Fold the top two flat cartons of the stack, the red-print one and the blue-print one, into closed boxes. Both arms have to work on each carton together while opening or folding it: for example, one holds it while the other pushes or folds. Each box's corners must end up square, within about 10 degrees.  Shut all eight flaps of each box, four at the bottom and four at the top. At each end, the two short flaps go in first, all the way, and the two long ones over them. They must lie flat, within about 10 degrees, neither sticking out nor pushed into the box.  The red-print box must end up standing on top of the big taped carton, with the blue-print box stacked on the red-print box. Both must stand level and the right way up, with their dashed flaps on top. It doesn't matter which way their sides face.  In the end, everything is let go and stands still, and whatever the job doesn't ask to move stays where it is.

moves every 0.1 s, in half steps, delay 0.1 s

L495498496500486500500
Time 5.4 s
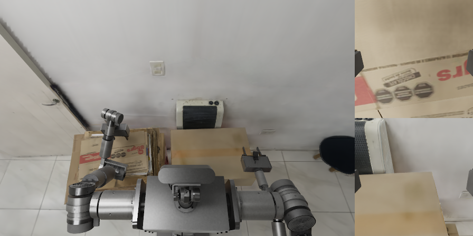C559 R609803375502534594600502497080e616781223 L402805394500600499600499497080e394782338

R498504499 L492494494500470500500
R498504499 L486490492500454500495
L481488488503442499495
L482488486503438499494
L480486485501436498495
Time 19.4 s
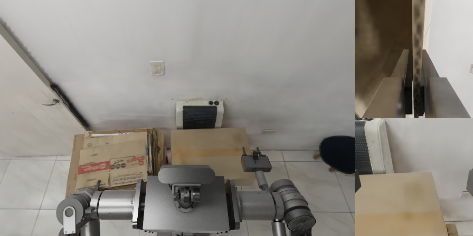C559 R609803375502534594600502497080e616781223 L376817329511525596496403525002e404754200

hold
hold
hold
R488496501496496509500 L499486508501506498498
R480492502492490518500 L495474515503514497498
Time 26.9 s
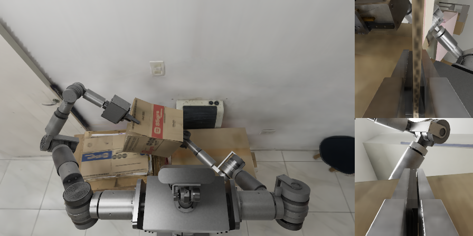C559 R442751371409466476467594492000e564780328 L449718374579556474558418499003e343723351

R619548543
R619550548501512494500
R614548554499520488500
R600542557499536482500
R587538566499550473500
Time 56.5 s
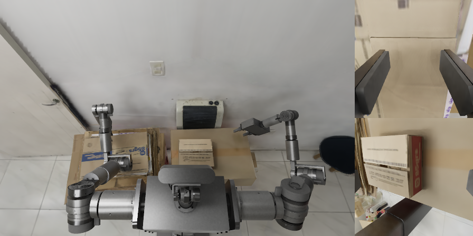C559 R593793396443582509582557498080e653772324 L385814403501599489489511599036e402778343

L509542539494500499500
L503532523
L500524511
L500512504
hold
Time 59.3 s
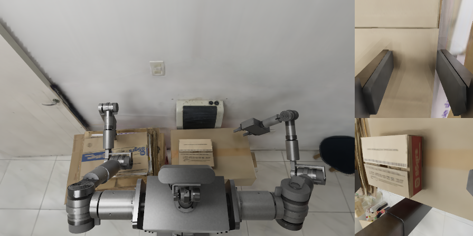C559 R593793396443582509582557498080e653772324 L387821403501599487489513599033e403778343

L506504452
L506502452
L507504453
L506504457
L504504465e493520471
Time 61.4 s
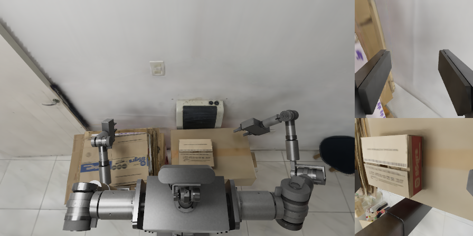C559 R593793396443582509582557498080e653772324 L386809421514564575508423564036e394797296

L445488430534552493500
L457482405531548489500
L477478387529544484500
L491478372528542482500
L504476366527538477500e494480423
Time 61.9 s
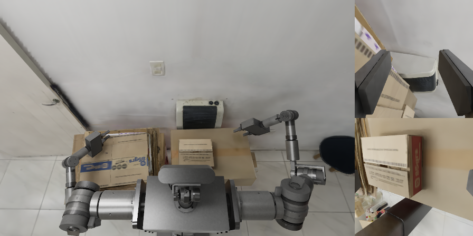C559 R593793396443582509582557498080e653772324 L382801397557532575518405526036e367790265

L508474372527528479500e538500438
L511476376526518481500
L513488375520498485500
L516496374515480487500
L522502370512470488500e675492393
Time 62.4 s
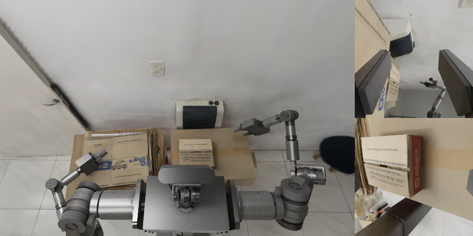C559 R593793396443582509582557498080e653772324 L386795363567506574506400502036e382787244

L522506370509464489500e694478410
L524504371510462487500
L525506373510464487500
L525522402503470493500
L529534428498476495500
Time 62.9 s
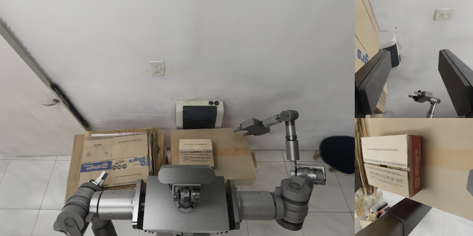C559 R593793396443582509582557498080e653772324 L392796331543493590499400493036e421780225

L534548467495488498500
L536564498489494500500
L528552510490498502500e507490490
L521538511493500501500e492488479
L514520502
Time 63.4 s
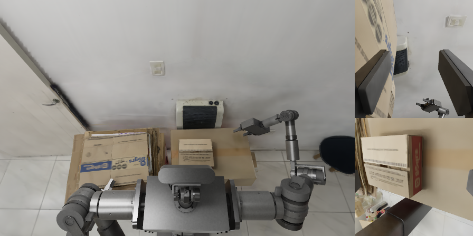C559 R593793396443582509582557498080e653772324 L400809328537499593500400499036e433775223

L504504500
hold
hold
L499510502
L500520504
L498528504
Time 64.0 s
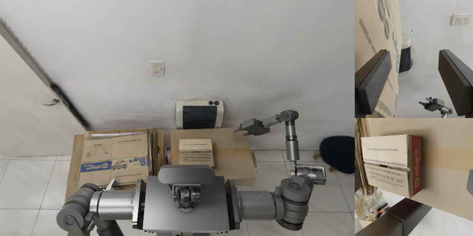C559 R593793396443582509582557498080e653772324 L401811328538500593500400500036e431774222

L498534504e465500485
L501532503e459496478
L505530498
L494520499500498500500
L487510501e474494484
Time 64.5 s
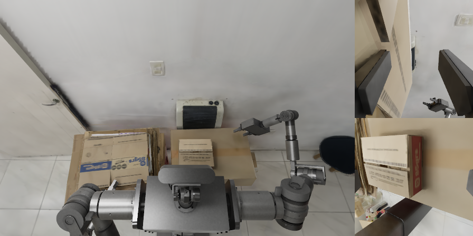C559 R593793396443582509582557498080e653772324 L400819329537500593500400500036e426775220

L467504501500492500500e469490480
L451504496498488499500
L439502500499484502500
L432500501499482502500
L434500502500482500500e479498493
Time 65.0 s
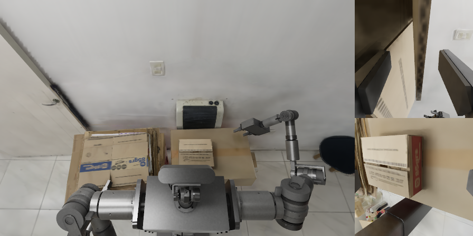C559 R593793396443582509582557498080e653772324 L387819329526500597501400500036e422775219

L438500501500484500500e477498492
L459504499498490499489
L474502500500494500489
L489502500500498500480
L497502501500500500483e480490487
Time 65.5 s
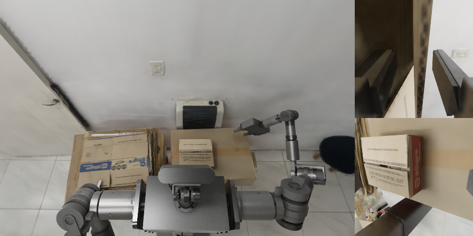C559 R593793396443582509582557498080e653772324 L377820330517500599500400500016e419775218

L499500502500500500490e477488483
L501502498500500500494
L501502498500500500495
Le483492488
Le481490488
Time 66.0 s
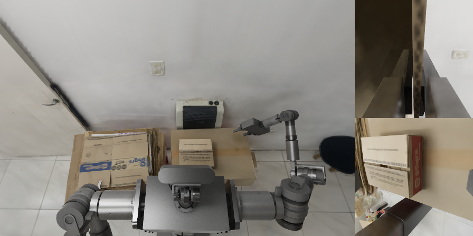C559 R593793396443582509582557498080e653772324 L376820330516499599500400499003e416774216

hold
hold
hold
hold
hold
hold
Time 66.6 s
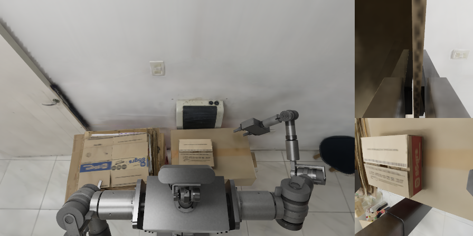C559 R593793396443582509582557498080e653772324 L376820330516500599500400500003e414772215

hold
hold
L499494502489500500498
L499490502480500500498
L503488499475502498498
L503490499469500497498e459436445
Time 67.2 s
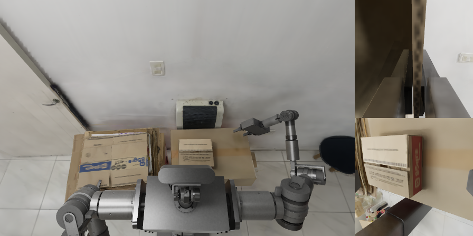C559 R593793396443582509582557498080e653772324 L375819331515512598498401513003e412767210

L503494497477502499498e455446454
L507498494486504498498
L503500497494502499498
hold
hold
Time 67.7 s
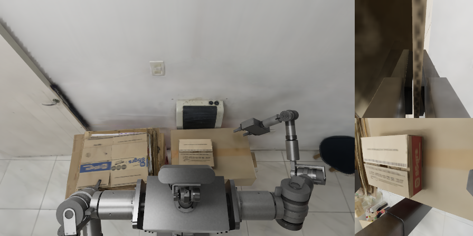C559 R593793396443582509582557498080e653772323 L376818330516524596498403525003e405759203

hold
hold
R485494494501502512500 L497488507500506500498
R473490488503504523500 L495474515503512499498
R461490479504508537500 L495456531505524498498
R449488471506510546500 L496442544505534498498
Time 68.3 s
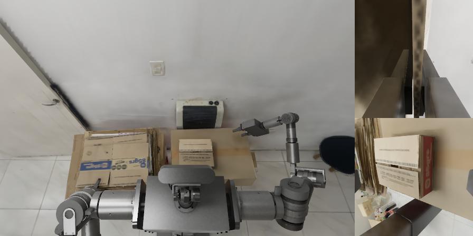C559 R587790395431571514571570497080e651777316 L375814333525523594498403524003e394759206

R445492465504510550500 L500436559502544501498
R444490464505510554500 L504432571499552502498
R441490465505510554500 L509428574499552502498e336504590
R440490463505510554500 L510428576499552502498e351504612
R441488465503510554500 L517426577501548503498
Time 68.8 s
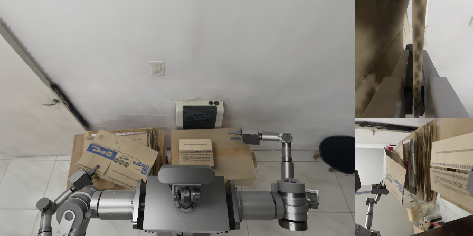C559 R572785387407528525529596500080e641790295 L378795350564522574507403523003e356757222

R442486468504510552500 L522426575501546503498
R451490472504508541500 L528426571501546503498
R463494480501506533500 L529424574500544504498
R481498489499502517500 L532422566498542504498e420468648
R493502497 L535420559500542504498e434460650
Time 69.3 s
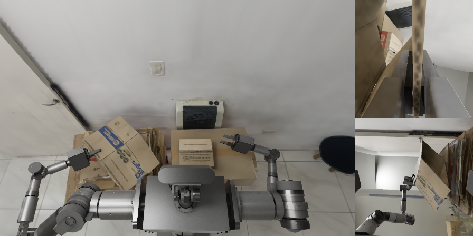C559 R561782381405495531495600502080e625798280 L385777367588524541516403520003e328750257

L537412555502540505498
L542410549499542506498
L542412544499542508498
L543412543499540508498e485418650
L543410541500538509498e511464640
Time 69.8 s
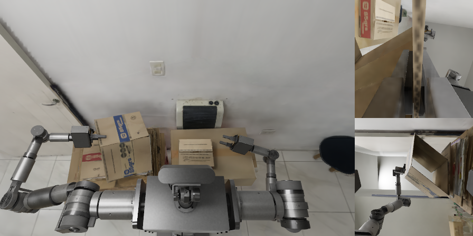C559 R561782381405495531495600502080e624798280 L396756378596528504527405515003e317733295

L548396545504536506498
L555396528502528510498
L563400516502520516498
L562404508503516519498
L564408499503512519498e535468579
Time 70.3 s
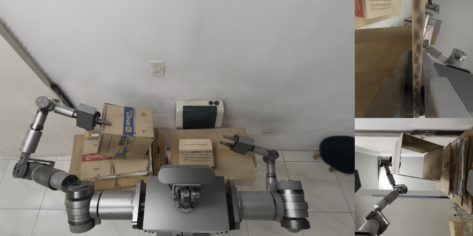C559 R561782381405495531495600502080e624798280 L410733384590540481542410511003e323725324

L565422496503510519498e537474571
L569432491503510514498
L572458486500508509498
L571476483500506504498
L572486479500506504498
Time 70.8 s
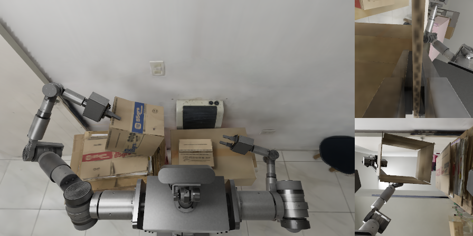C559 R561782381405495531495600502080e624798280 L428720381583550475554416508002e332720340

L572492479500506504498e539520541
L572492479e544526543
L573492477499504502498
L556494481
L544494484499504502498
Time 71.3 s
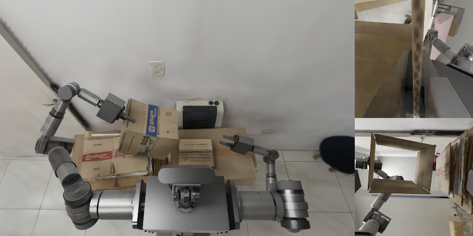C559 R561782381405495531495600502080e624798280 L445718376580553472557418508003e340722348

L526498492502504501498e528518521
L511500496506504501498e522522514
L504502495509504500498
L500502496512504499498
L499502497507502499498
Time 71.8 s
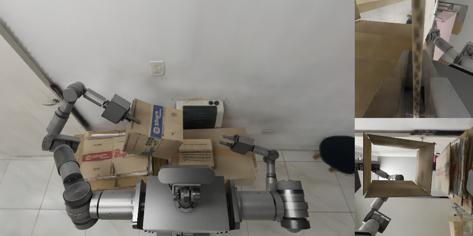C559 R561782381405495531495600502080e624798280 L449718374579555473557418500003e344724352

hold
hold
hold
hold
R474496495501494503491
R449492493501486507491
